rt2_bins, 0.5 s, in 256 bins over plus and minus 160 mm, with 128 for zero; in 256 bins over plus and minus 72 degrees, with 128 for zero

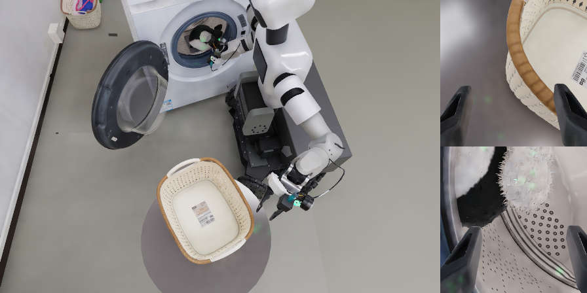R 115 -415 415, 18 -89 -42, 72 -17 67, 41. L 172 508 684, 62 47 -64, 72 -67 21, 41. Camera 360 616 1438, -13 -40 -91, -97 23 4

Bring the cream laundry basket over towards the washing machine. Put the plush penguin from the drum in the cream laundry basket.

0 126 124 127 128 143 129 0 144 145 124 122 139 141 0
